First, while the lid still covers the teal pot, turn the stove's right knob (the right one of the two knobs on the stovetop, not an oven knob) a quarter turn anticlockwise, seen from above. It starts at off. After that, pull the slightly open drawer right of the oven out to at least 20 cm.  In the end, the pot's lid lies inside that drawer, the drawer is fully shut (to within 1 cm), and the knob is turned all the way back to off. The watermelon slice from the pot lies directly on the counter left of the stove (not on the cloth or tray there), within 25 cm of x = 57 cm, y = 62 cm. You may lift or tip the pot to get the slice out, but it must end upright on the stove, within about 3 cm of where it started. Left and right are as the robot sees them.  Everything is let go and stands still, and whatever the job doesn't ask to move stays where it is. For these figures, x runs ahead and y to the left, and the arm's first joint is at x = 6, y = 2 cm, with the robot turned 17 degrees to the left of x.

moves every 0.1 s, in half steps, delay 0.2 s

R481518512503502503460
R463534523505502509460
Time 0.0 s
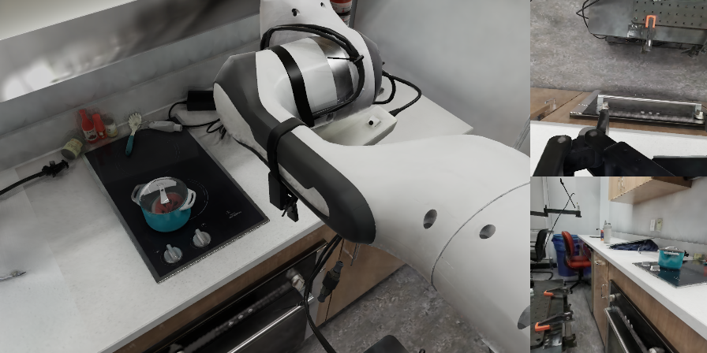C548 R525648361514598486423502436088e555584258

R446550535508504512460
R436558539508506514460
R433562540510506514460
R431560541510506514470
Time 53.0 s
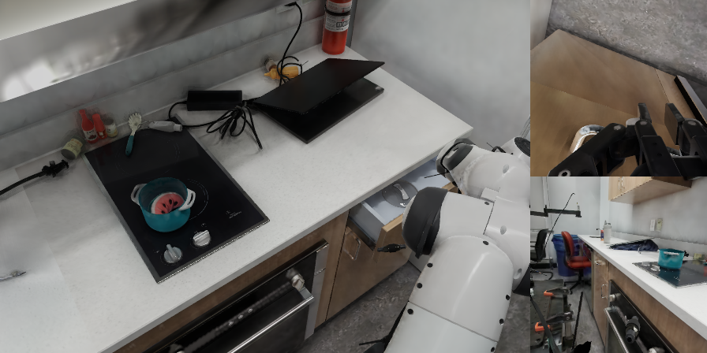C548 R632759433481598512447500415021e582638340

R448472592516506504500
R458472577513504502500
R464472569509504502500
R471472558506504500500
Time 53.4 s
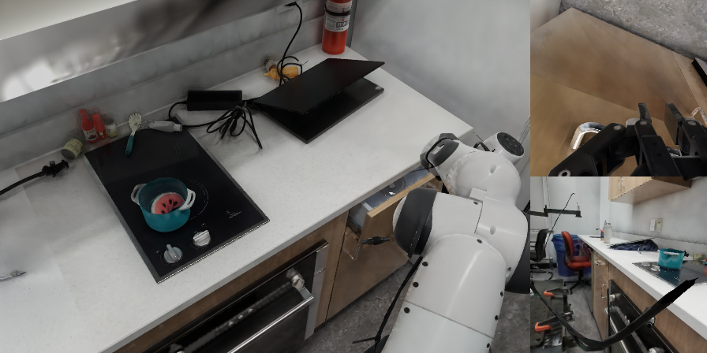C548 R624759444481596519446506416021e580641342

R476474553506504500500
R479474548504504501500
R482472545504504501500
R485472540
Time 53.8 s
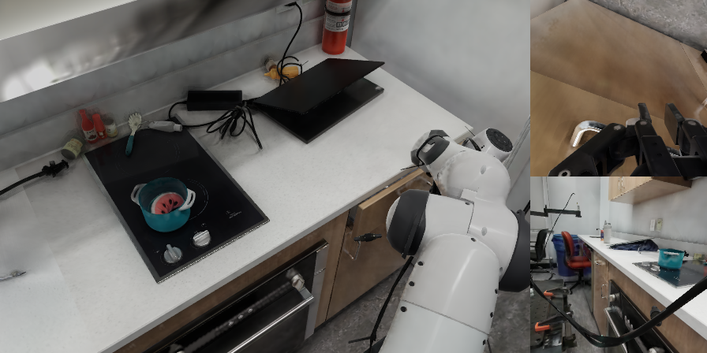C548 R620759449481596522446508416021e578643343

R484472538
R486472537
R486472537
R487472535
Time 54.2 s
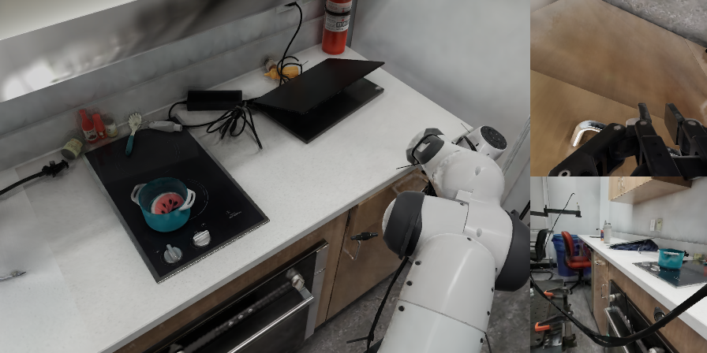C548 R617759453481595523446509416021e577645344

R489472528
R492472523
R495472518
R496472516
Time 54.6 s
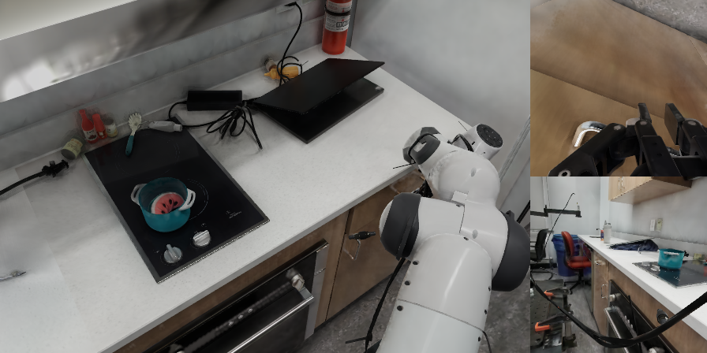C548 R616759455481595524446510417021e577647345

R496472514
R495472512
R496478509
R497484505
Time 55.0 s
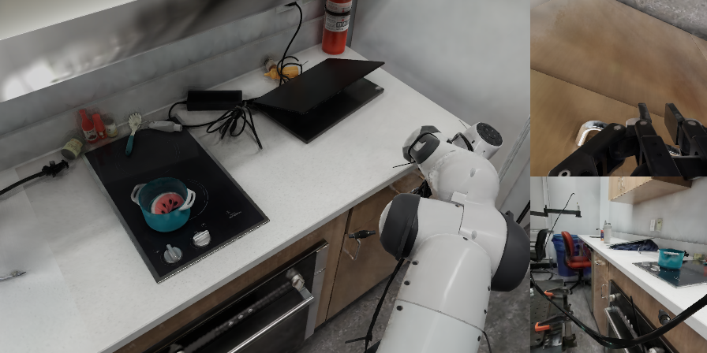C548 R616758456481595524445510417021e577647345

R497490503
R495492504
R495494504
R495494504
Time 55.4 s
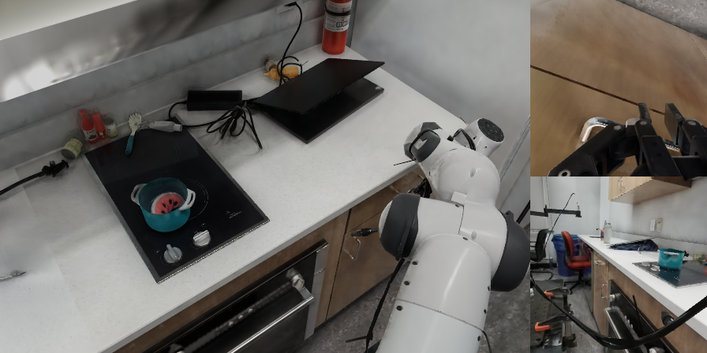C548 R616756457481595524444509417021e577647345

R495494504
R495494504
R495494504
R495494504
R495494504
R495494504
R495494504
R513462480
R529428456
R530386460
R522358462
R503354460497496503500
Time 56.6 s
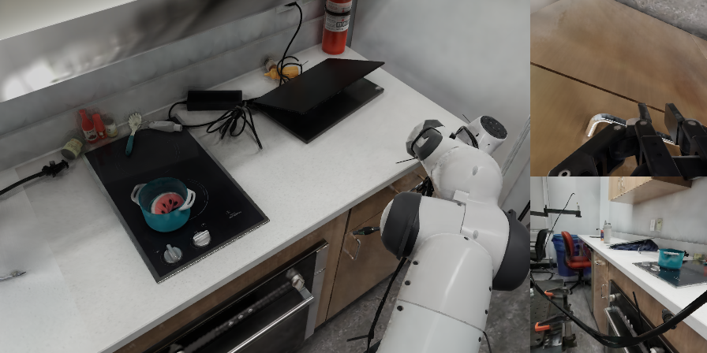C548 R618754457481595524444510417021e577646344

R493366454494494502500
R464394440494486500500
R440416430493478498500
R423448422494474495500
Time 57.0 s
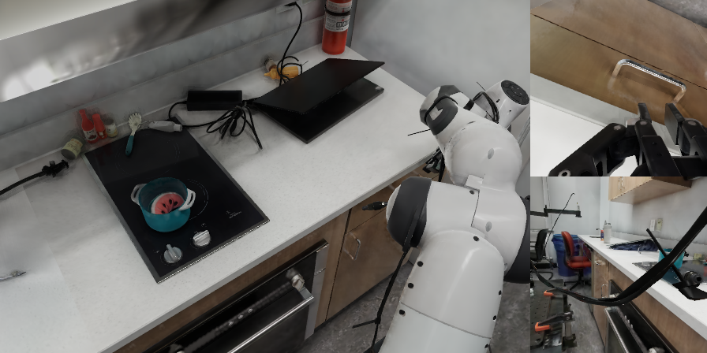C548 R618726460480594528446513417021e575632340

R418468418494470493500
R421480415496470493500
R427488413498470492500
R431490414500470492500
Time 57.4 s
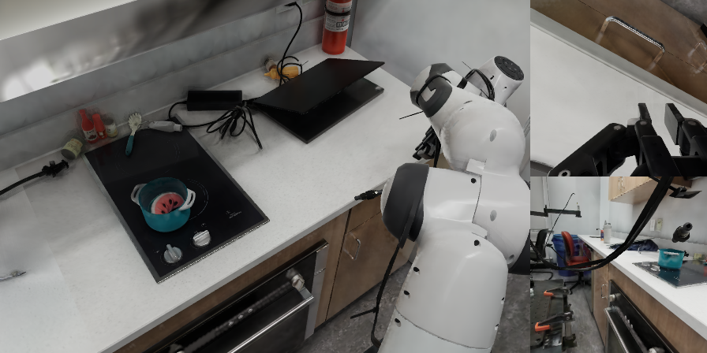C548 R607713458478594526455514412021e571621336

R436490417500470492500
R436494417502472491500
R435496419502472491500
R435500419504474491500
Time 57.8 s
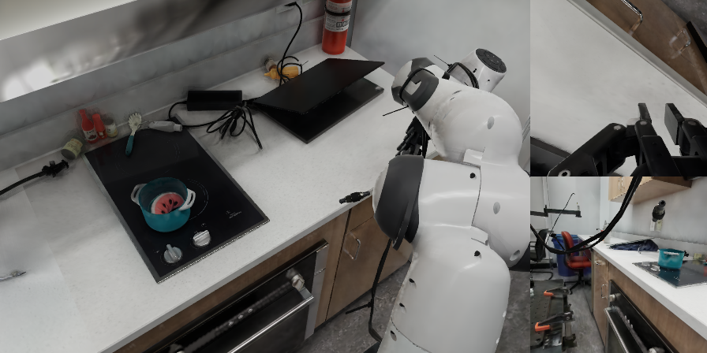C548 R591707452476594522470514406021e565610330

R434506417504474491500
R434510415504474491500
R436512415504474491500
R436516415504474491500
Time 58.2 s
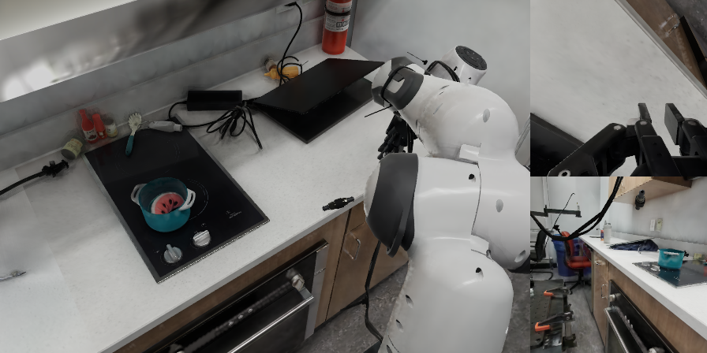C548 R577703446474594521482516403021e560603324

R437518414503476489500
R438518416503476489500
R438518416504476491500
R439518418504476491500
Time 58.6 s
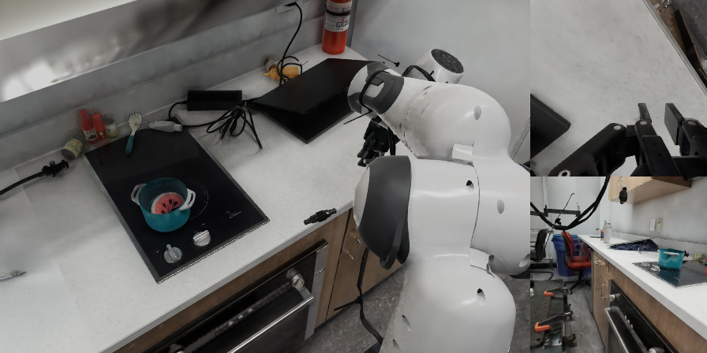C548 R565702441473594519492518402021e556598319

R441518419505476490500
R442518421505476490500
R442518421505476490500
R442518421505476490500
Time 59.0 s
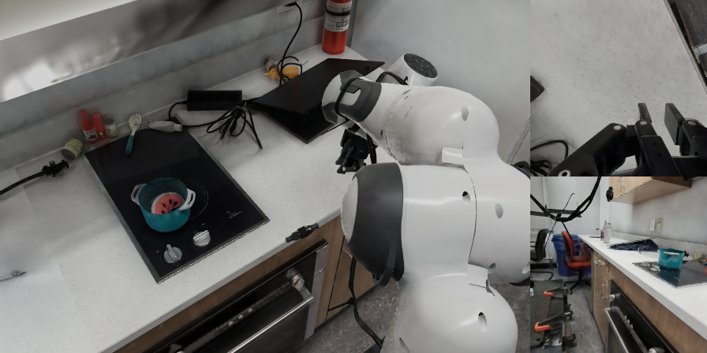C548 R551701434473595517504519402021e551593314

R444518423506478492500
R444518423506478492500
R445518424506478492500
R443518427506476492500
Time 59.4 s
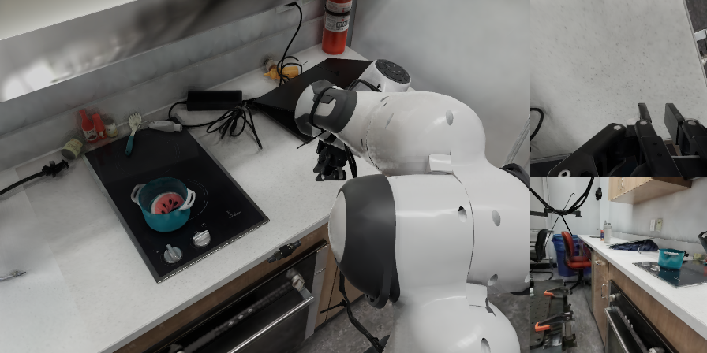C548 R536700426473595516517521404021e546590307

R444518429506476492500
R444516431506476492500
R444518431506478492500
R445518433506478492500
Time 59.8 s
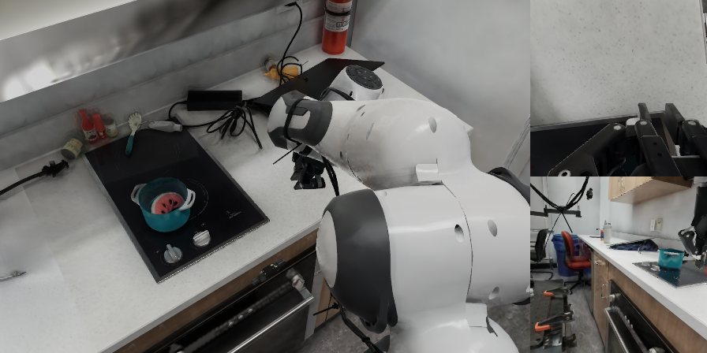C548 R522700420473595514528522407021e543587302

R447518432506478492500
R447518434506476492500
R450518435506476492500
R450518437506476492500
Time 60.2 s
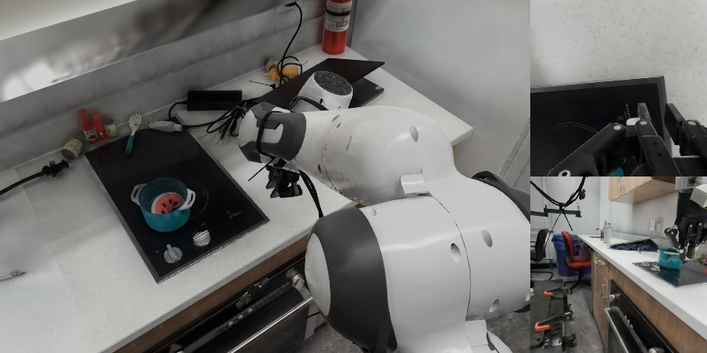C548 R508699413473595512539523411021e540586298

R451520439508478491500
R452522441508478491500
R452524443508478491500
R453532447506484492500
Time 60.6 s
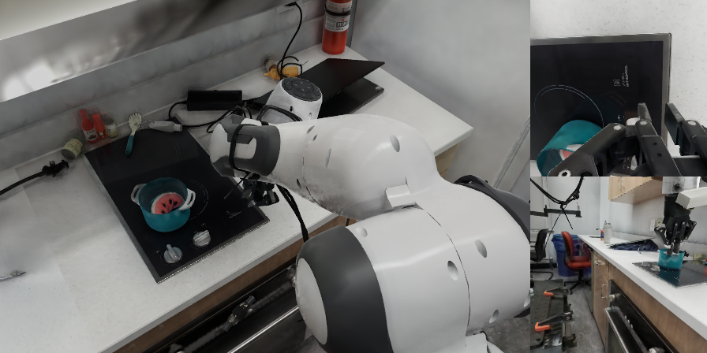C548 R494698406472596511549524416021e537585295

R459536454505488494500
R469540459505492494500
R480540466505496494500
R498538478503500495500
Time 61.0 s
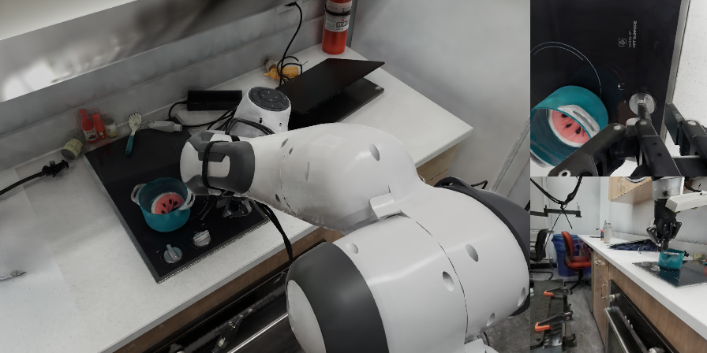C548 R481699399472596510557525422021e535585293

R505538482503502495500
R508540485503502495500
R509540487503502495500
R507542488
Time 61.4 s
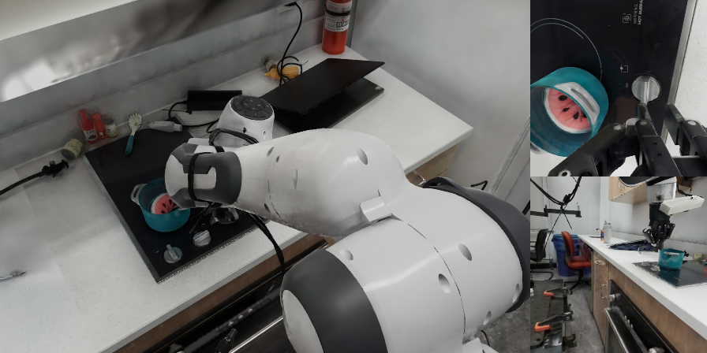C548 R475700396472596510559525423021e534585292

R509540489
R512540490
R512538490
R512538490
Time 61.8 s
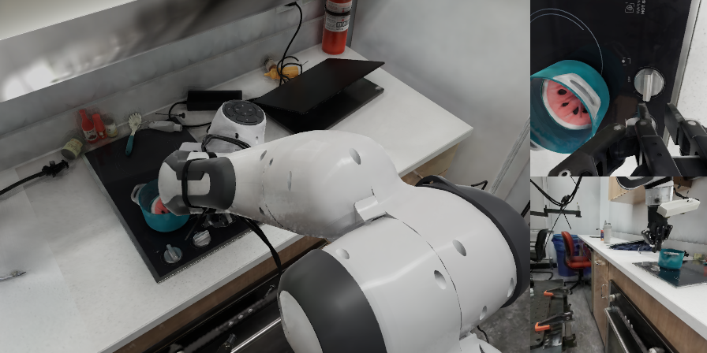C548 R472702395473596510559525423021e533585293

R516536491
R521534494
R526532495
R528532496
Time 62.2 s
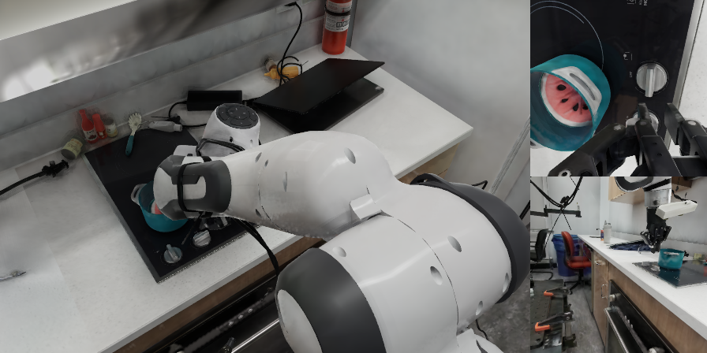C548 R470703394473596510559525423021e533585294

R528530496
R528530496
R526528497
R522518498
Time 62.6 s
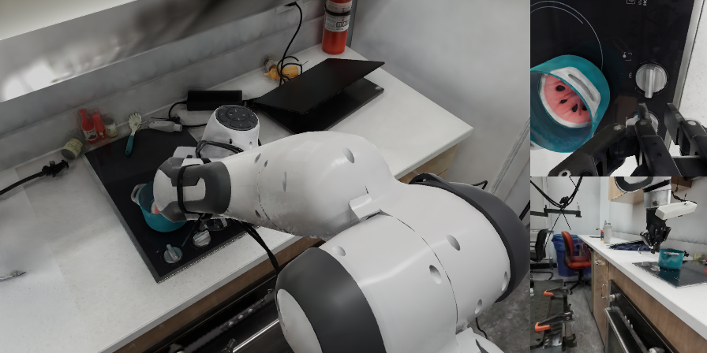C548 R470704394473596511559525423021e533585294

R515508500
R507500502
R502496501
R500496500
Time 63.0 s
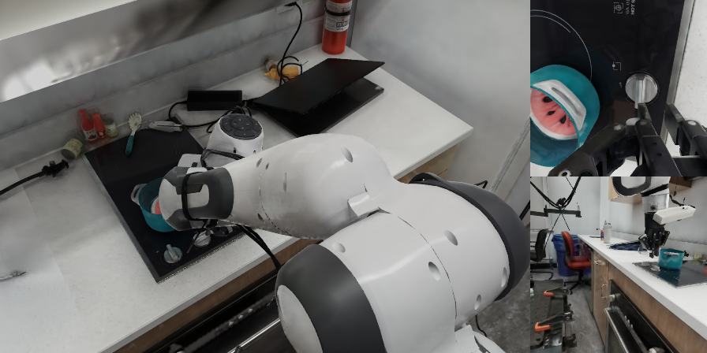C548 R473707394475596511558525423021e533585295

R500496500
R500496500
R500496500
R500496500
R500496500
R500496500
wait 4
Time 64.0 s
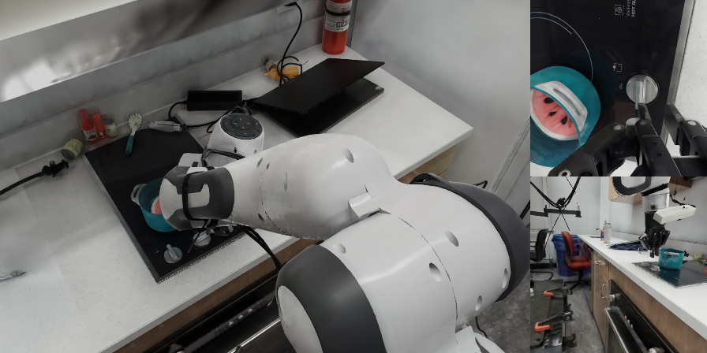C548 R473707394475596512558525423021e533585295

hold
R492520507
R483536513
R481540514
R476548517
R474548518
R472546517
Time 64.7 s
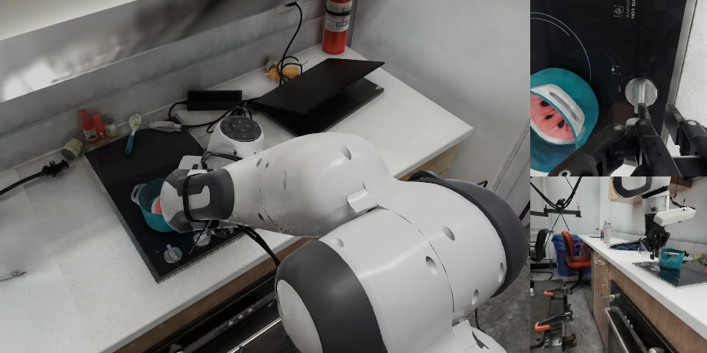C548 R473709394475596512559524423021e533586296

R473536514
R472532512
R474528512
R476526511
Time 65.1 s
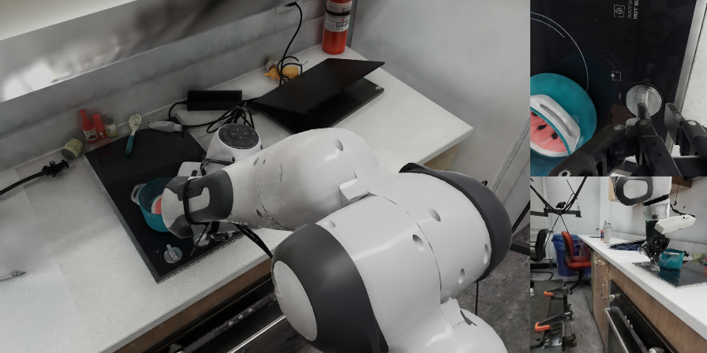C548 R472714395475596511560524423021e532588301

R478528511
R478528511
R480526510
R482520509
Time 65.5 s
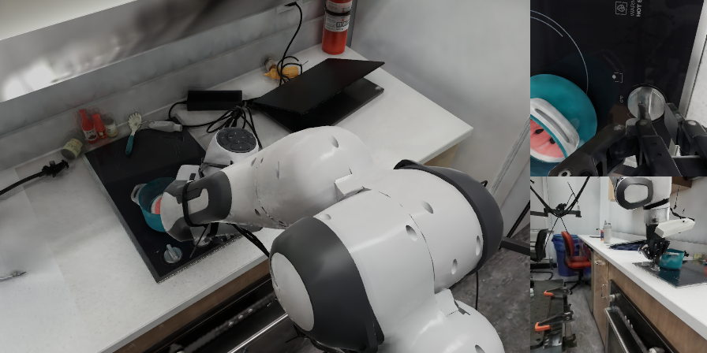C548 R471717396475596511560524423021e532589303

R482514509
R484512509
R486512508
R487512506
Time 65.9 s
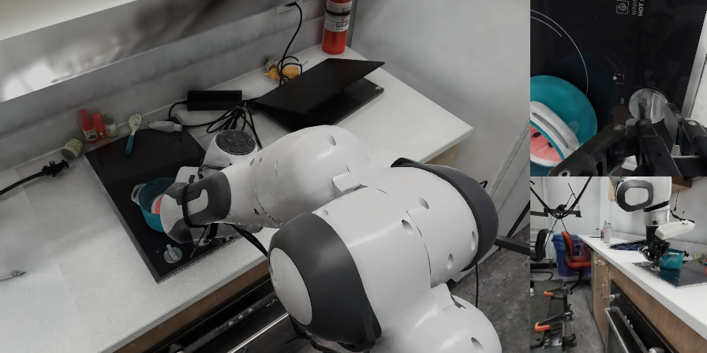C548 R470718396475596511560524424021e531589305

R493510504
R497504505
hold
hold
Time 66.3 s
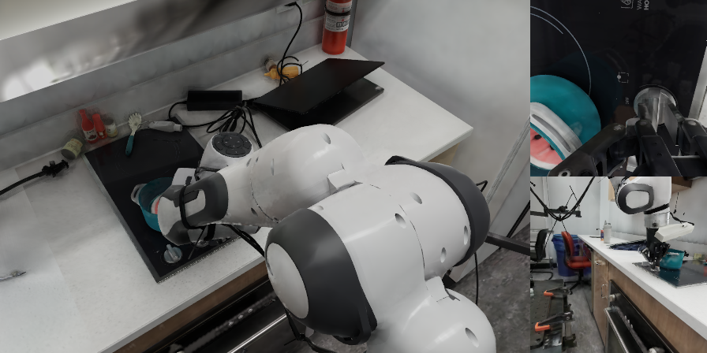C548 R468720397474596511559525423021e531590307

hold
hold
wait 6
R501498498500500500478
R501498498500500500478
